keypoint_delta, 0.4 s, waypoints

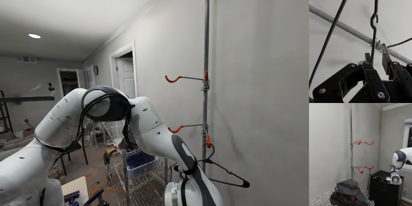R 212 468 540, 42 3 91, -42 -88 22, 25. Camera 444, -1 15 99, 100 4 0

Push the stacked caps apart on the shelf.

R468407544420563504439568511
